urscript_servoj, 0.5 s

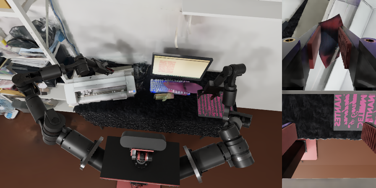R joints -69 61 126 -111 44 142 16, 446 -431 213, 2 1 -100, 0 -100 -1, 86. L joints 17 25 -20 -102 -79 54 -10, 597 295 244, 41 -32 -86, -79 -60 -15, 24. Camera -160 6 1352, 46 3 -89, 9 -100 2
servoj([-1.2049, 1.0692, 2.1941, -1.9437, 0.7751, 2.4818, 0.2747]) # right
rq_move(0) # right
servoj([0.2942, 0.4387, -0.3540, -1.7847, -1.3838, 0.9357, -0.1665]) # left
rq_move(185) # left

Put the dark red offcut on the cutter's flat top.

servoj([0.3990, 0.3923, -0.4280, -1.7232, -1.5043, 0.8884, 0.0826]) # left
rq_move(195) # left
